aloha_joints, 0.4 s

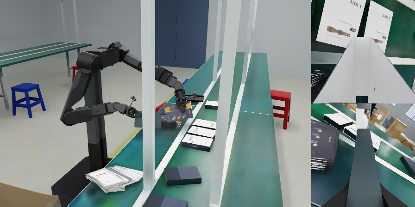R joints 12 26 40 -119 19 -24 37, 325 -127 134, 94 13 -32, 27 -85 45, 30. L joints 65 -4 -68 63 95 55 -46, 591 -39 169, 31 -34 -89, 12 -91 40, 35. Camera 993 -1665 832, -32 88 -34, 94 34 0
[1.126, -0.075, -1.196, 1.092, 1.653, 0.959, -0.805, 0.35, 0.207, 0.456, 0.699, -2.071, 0.332, -0.423, 0.639, 0.30]

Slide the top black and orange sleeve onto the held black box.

[1.121, -0.041, -1.178, 1.066, 1.653, 0.964, -0.776, 0.32, 0.205, 0.458, 0.699, -2.079, 0.335, -0.419, 0.648, 0.00]
